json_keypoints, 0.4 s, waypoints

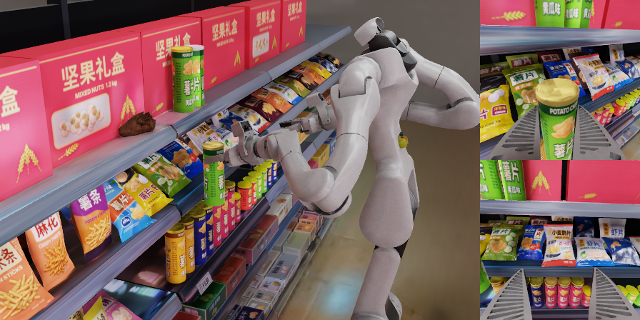R 363 -261 164, 94 -1 -34, 0 -100 3, 119. L 475 38 138, 81 -44 -39, -48 -88 0, 67. Camera -270 1664 785, 35 -87 -34, -93 -38 0
{"right": {"points": [250.2, -259.8, 204.6, 362.8, -191.5, 161.5, 363.1, -330.1, 166.0]}, "left": {"points": [377.4, 90.4, 184.5, 453.9, -0.7, 138.0, 495.4, 75.8, 138.1]}}

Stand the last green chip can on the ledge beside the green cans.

{"left": {"points": [387.2, 78.8, 334.5, 455.5, -18.0, 289.4, 502.2, 49.4, 289.7]}}
